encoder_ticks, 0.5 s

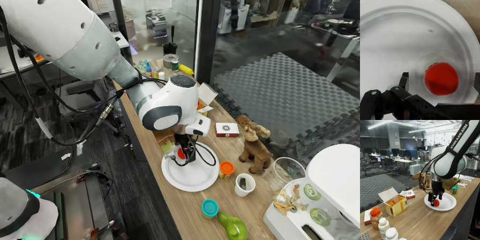R joints 2 20 -2 -130 1 151 -2, 537 1 26, 0 0 -100, 0 100 0, 83. Camera 342 -364 644, 31 62 -72, 89 -45 0
2071,2278,2025,564,2057,3766,2024,83

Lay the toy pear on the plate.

2057,2227,2028,565,2049,3714,1969,83
